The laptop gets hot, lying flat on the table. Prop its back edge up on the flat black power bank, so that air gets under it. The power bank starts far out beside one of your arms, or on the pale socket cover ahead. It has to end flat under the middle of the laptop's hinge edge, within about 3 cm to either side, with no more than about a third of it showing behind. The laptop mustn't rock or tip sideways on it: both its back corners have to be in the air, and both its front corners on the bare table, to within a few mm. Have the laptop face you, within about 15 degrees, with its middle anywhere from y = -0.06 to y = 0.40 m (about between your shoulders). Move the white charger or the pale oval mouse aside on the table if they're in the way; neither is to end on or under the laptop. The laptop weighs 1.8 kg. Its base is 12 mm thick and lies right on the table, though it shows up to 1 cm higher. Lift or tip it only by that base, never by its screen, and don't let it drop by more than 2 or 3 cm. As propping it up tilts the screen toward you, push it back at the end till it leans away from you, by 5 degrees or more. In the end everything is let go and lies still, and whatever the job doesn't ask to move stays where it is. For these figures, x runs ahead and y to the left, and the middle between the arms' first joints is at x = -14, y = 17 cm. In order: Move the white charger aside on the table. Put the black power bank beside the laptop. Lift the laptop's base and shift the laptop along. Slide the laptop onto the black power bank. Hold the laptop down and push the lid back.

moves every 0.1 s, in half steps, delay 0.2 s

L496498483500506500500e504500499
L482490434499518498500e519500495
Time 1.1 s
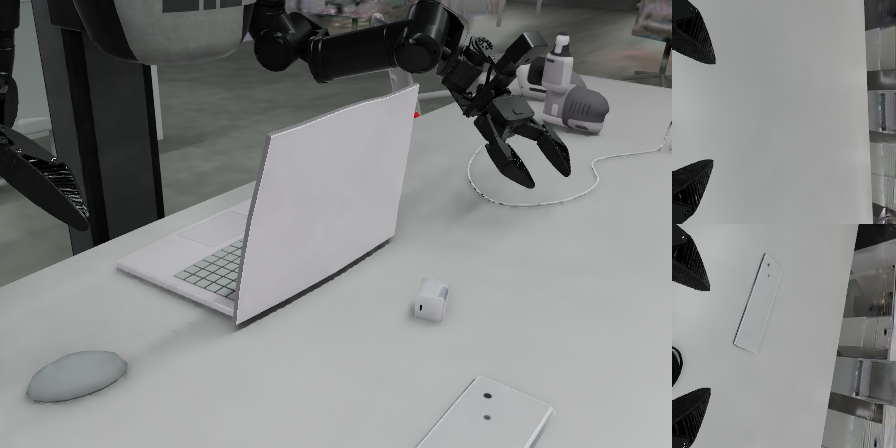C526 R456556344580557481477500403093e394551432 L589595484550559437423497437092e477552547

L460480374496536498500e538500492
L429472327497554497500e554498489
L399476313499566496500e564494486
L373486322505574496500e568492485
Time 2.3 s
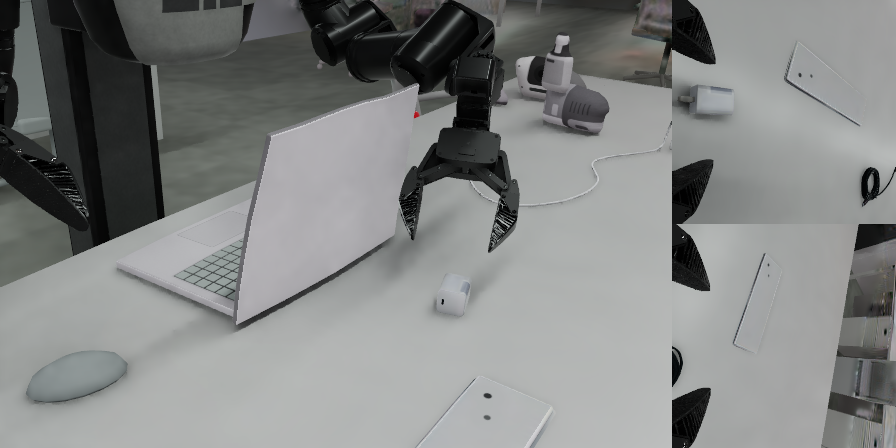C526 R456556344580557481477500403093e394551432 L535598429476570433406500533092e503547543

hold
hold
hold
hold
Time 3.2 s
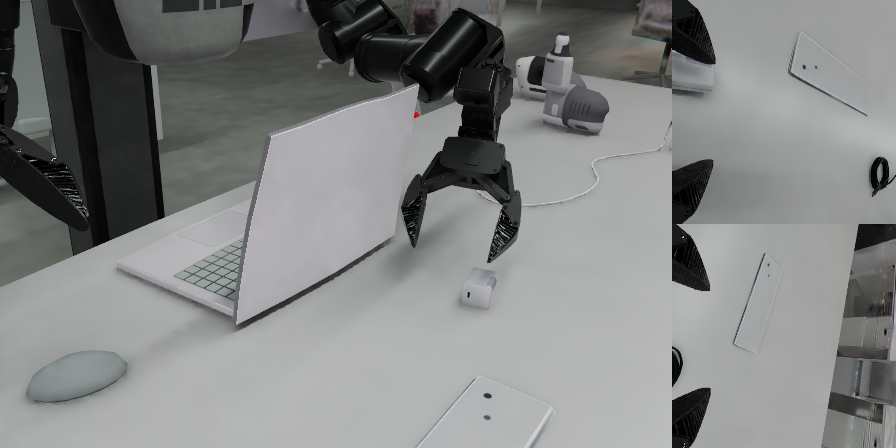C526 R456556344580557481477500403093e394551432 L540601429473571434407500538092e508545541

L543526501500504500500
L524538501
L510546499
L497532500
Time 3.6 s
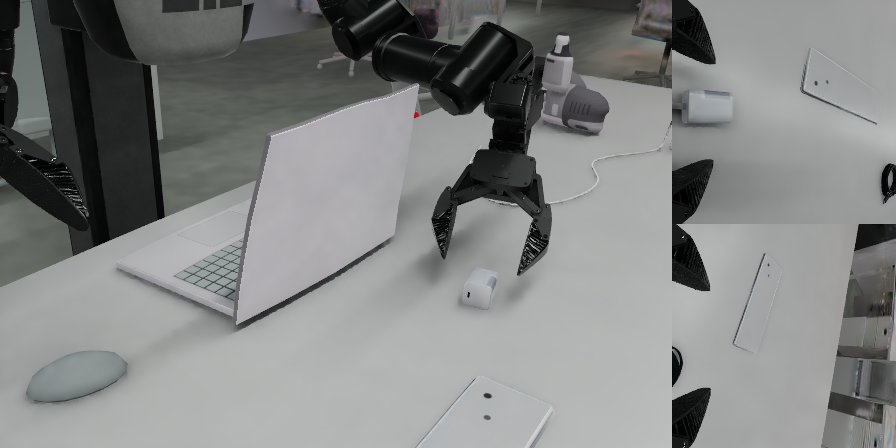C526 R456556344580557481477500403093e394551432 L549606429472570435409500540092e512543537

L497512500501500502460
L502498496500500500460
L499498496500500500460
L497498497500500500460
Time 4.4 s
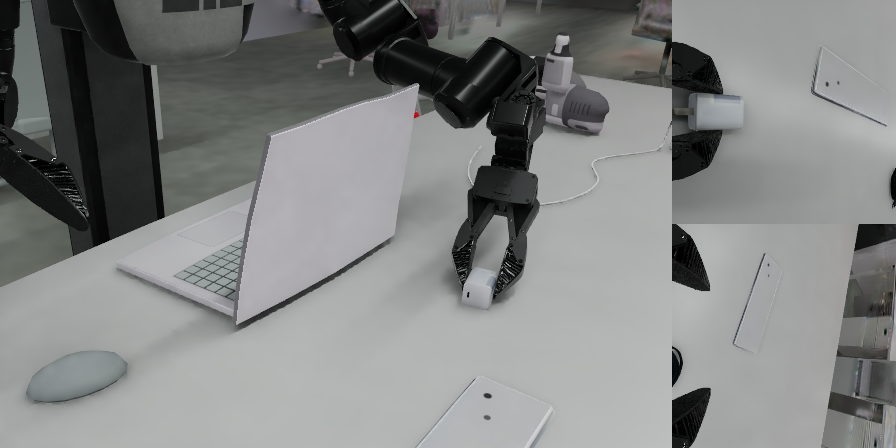C526 R456556344580557481477500403093e394551432 L548610429471571435408500540035e513543535

L500500500500500500466
L500460500
L500420500
L505434496
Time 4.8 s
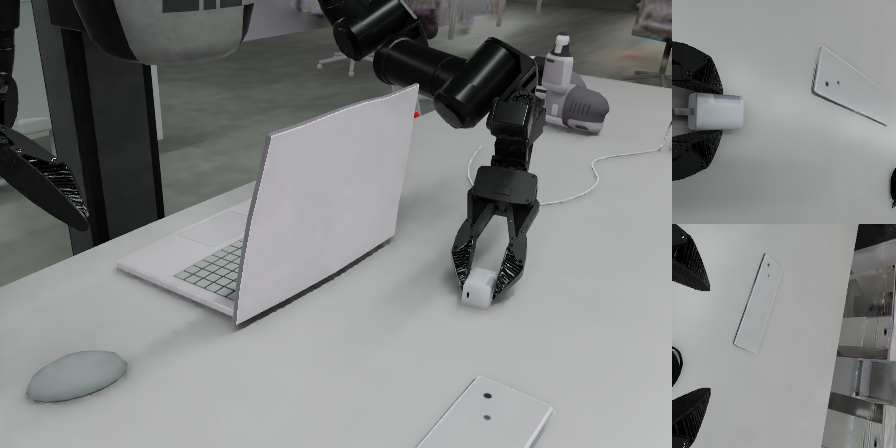C526 R456556344580557481477500403093e394551432 L548606429471571436408498540035e513543536

L506474498
hold
hold
hold
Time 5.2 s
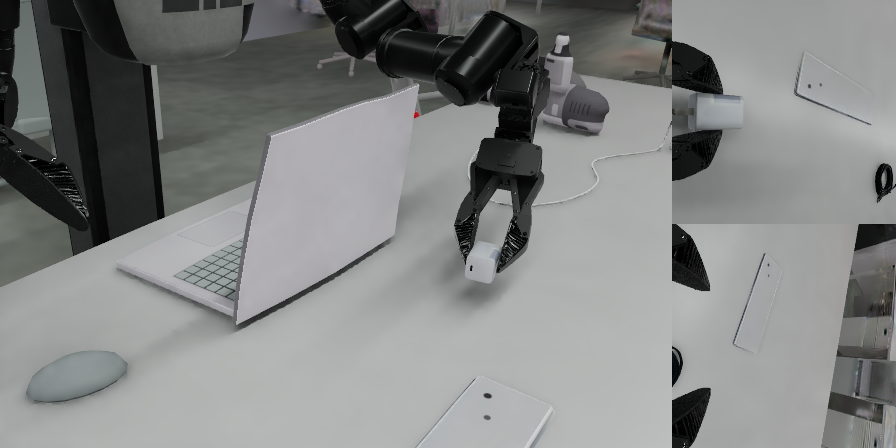C526 R456556344580557481477500403093e394551432 L548600429471571435409500541035e515542538

L519504513e505496503
L557512541e517490504
L602516576502500499490e529480510
L623516598e536476512
L610510598e533476512
L573506572e520484509
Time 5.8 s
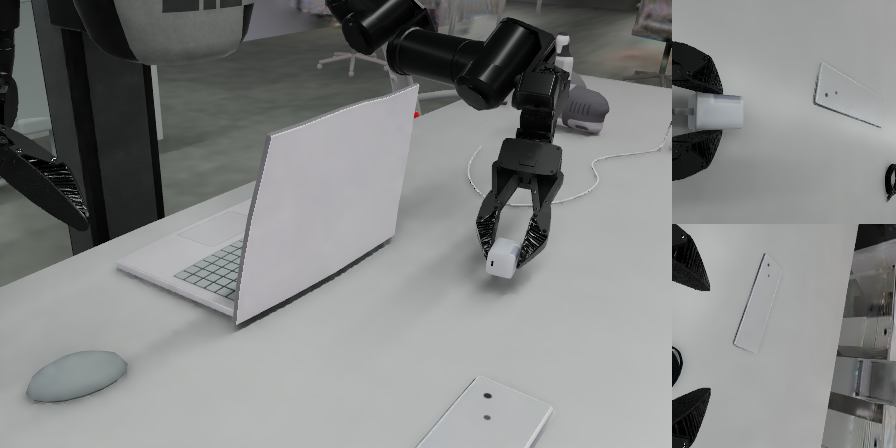C526 R456556344580557481477500403093e394551432 L565603444470571436409500542035e518540539

L534502532e509492505
L509498505
L502496499
hold
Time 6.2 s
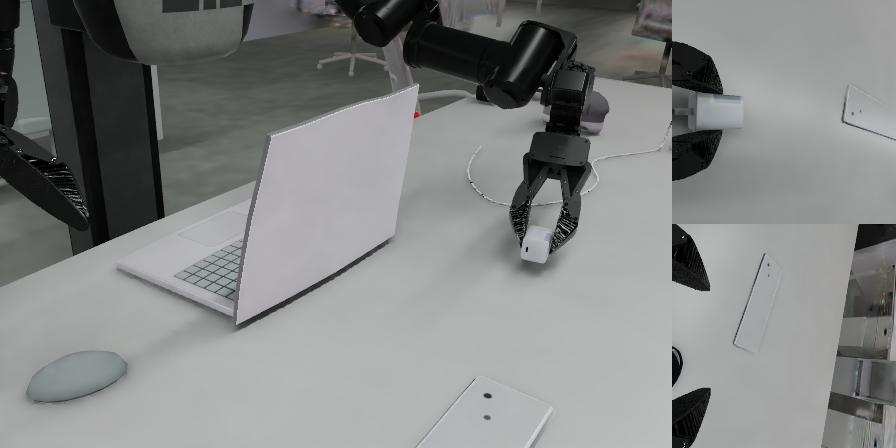C526 R456556344580557481477500403093e394551432 L572604451471571436409499541035e521537540

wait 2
L502524499
L502550499
L497540500500500503514
L497516500500500500512
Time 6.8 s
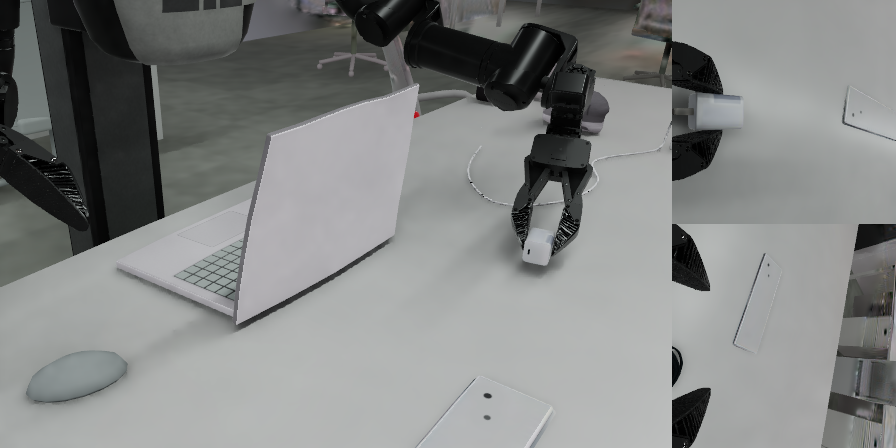C526 R456556344580557481477500403093e394551432 L572609450471571436409500541035e522537539

L502500499500500500511
L498500501500500500505
hold
hold
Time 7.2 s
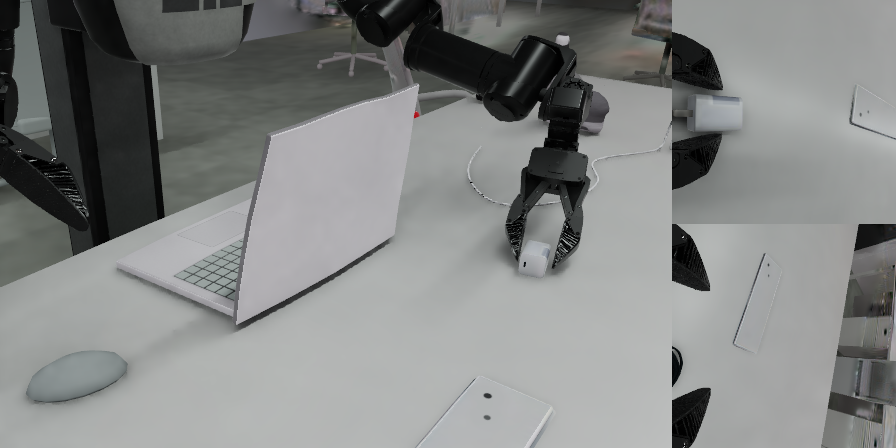C526 R456556344580557481477500403093e394551432 L572610450471571435409500541045e522537537

hold
L513464528
L525428555
L538406567500498497540
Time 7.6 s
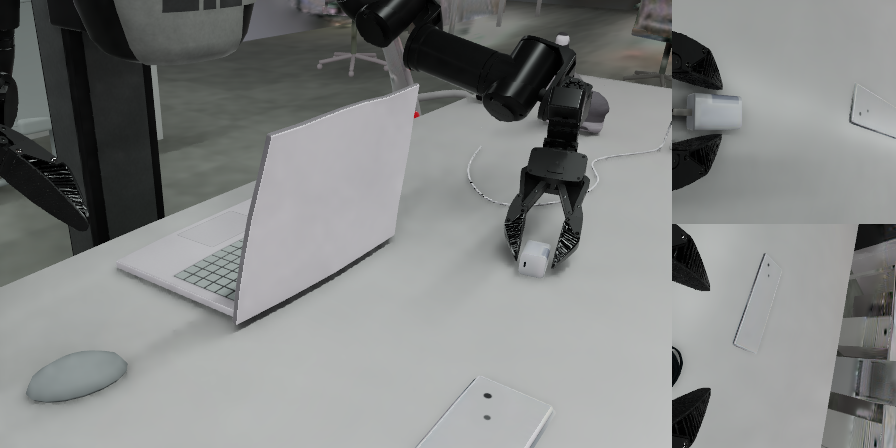C526 R456556344580557481477500403093e394551432 L572608452470571436409499541046e522537540

L532408567500500497540
L518446540499500498539
L509482514499500498521
L496502501501500502509
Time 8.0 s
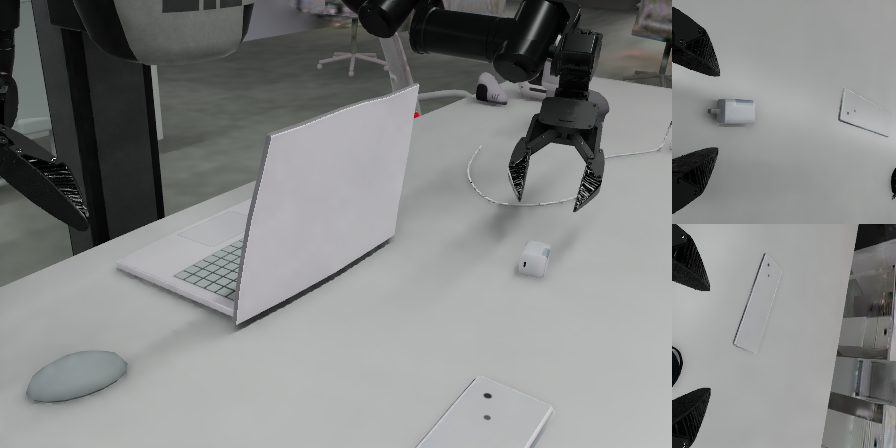C526 R456556344580557481477500403093e394551432 L579591464472571435409501540084e523535549

hold
hold
hold
hold
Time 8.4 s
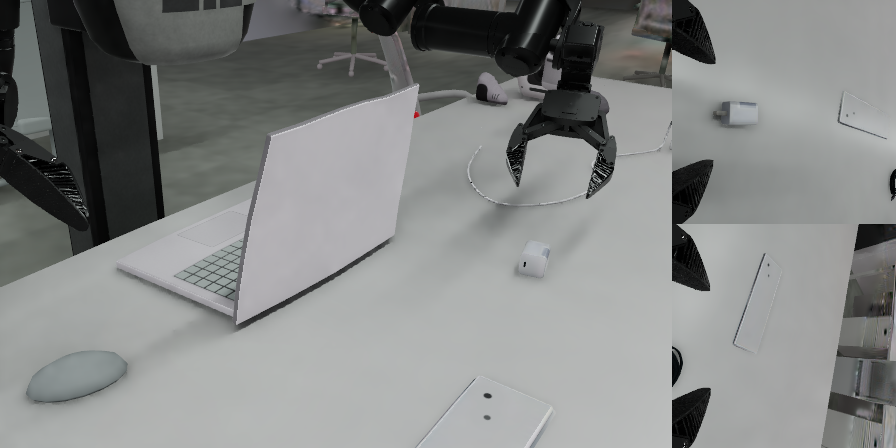C526 R456556344580557481477500403093e394551432 L578592464472571435408500540093e523534550

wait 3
R487514497501502502500e491500505
R452550493508512506500e467496520
R399596488514524514500e435488538
R343630490518532522500e407478554
R297642497519538526500e392464564
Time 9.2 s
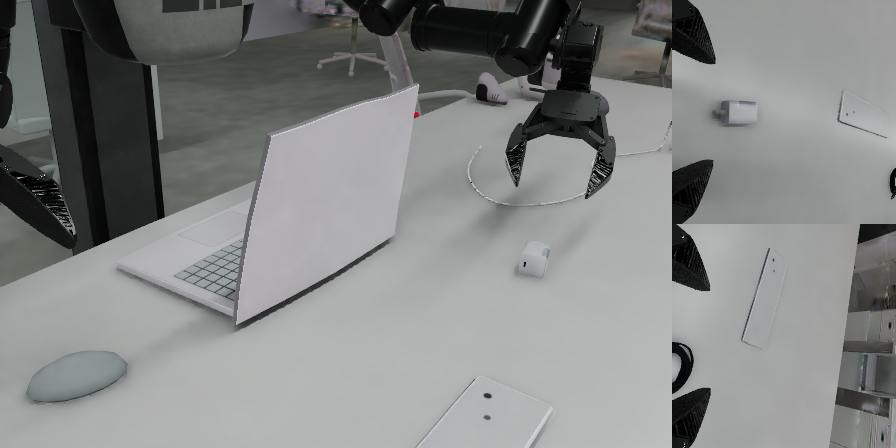C526 R447565342576561477469503405093e387549436 L578592464471571436409500540093e523534550

R264634507517544530500e389450567
R251612517516544531500e395440564
R265580524512540529500e409436553
R305548522508532525500e431444539
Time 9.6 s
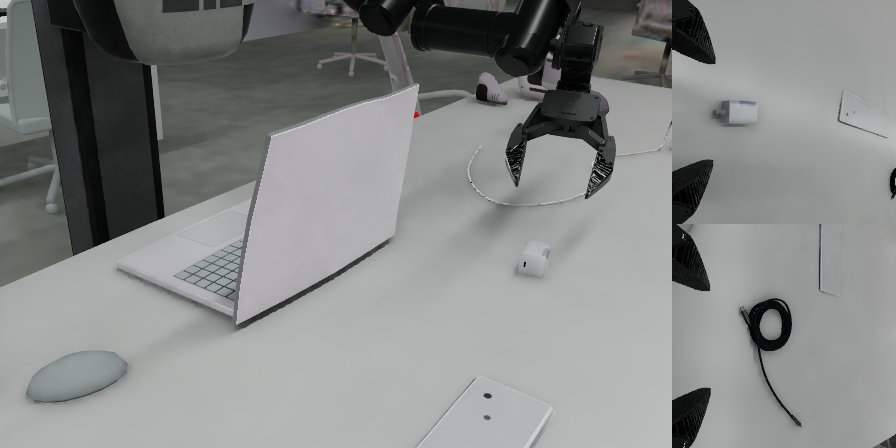C526 R399593343552577464439504421093e367540448 L578592464471571436409500540093e523534550

R373524517504520517500e457462523
R447508508502508509500e481482508
R488500502
hold
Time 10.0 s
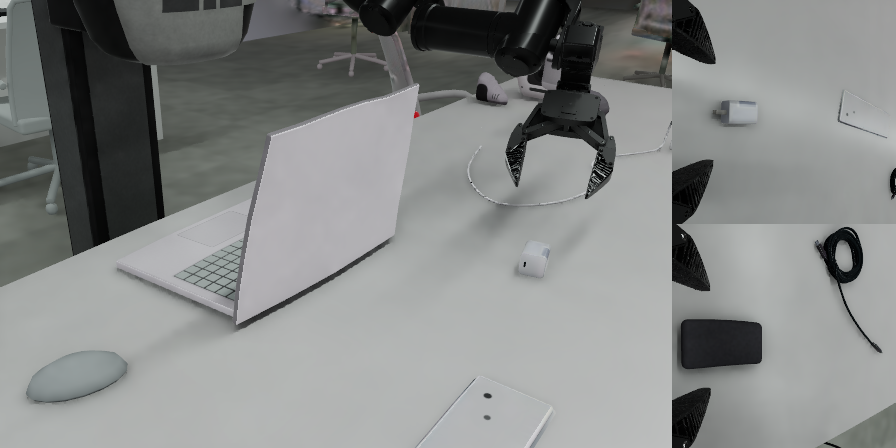C526 R377598345539583461429500429093e358533453 L578592464471571436409500540093e523534550

hold
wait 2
R505510496
R506522492
R511528491
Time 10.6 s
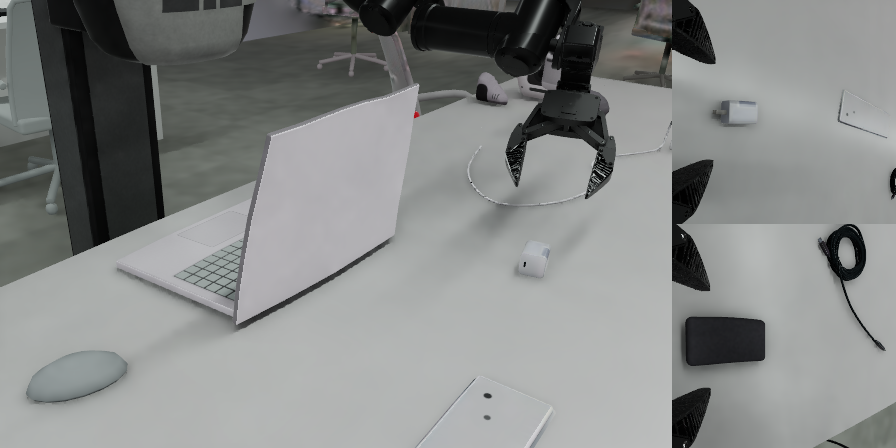C526 R377598345539583461429500429093e358533453 L578592464471571436409500540093e523534550

R511528488e494496487
R511528488e491494486
R505520496
R506522498
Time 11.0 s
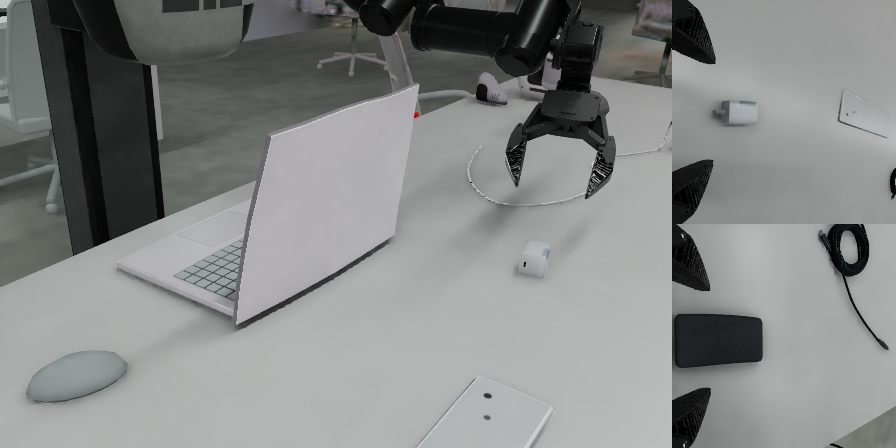C526 R379603342539583460429499429093e358534451 L578592464471571436409500540093e523534550

R509524490
R511528488499502498500e496498485
R511528488e493496485
R506530495
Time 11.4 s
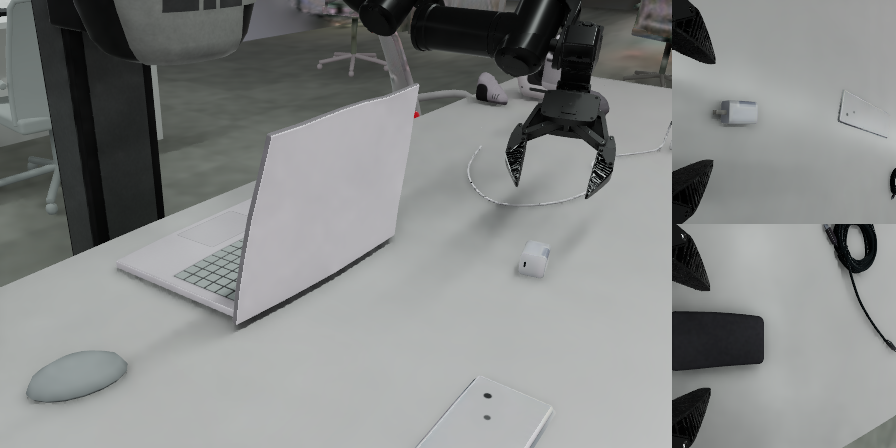C526 R381608340539582459429500430093e358534449 L578592464471571436409500540093e523534550

R506522498
R506508498500500500460
R503502497500500500460
R502500496500500500460
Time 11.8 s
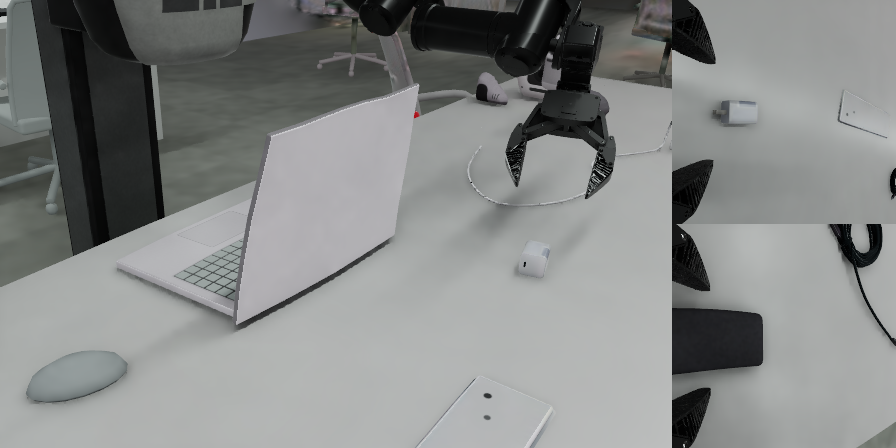C526 R382611340539583460429500430088e358533447 L578592464471571436409500540093e523534550

R503500497500500500460
R502502499500500500460
R502502499500500500460
R500502500500500500460
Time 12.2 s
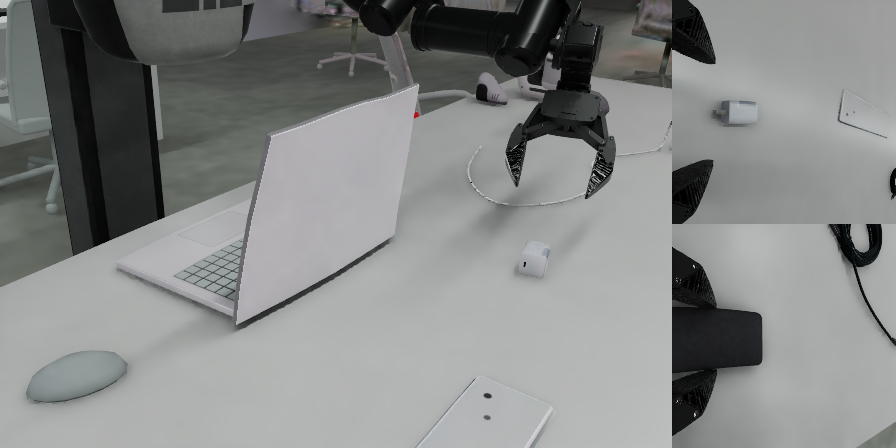C526 R382611340539583460429500430062e357533447 L578592464471571436409500540093e523534550

R500462500
R500422500
R518414506e471472512
R535432517e477476516
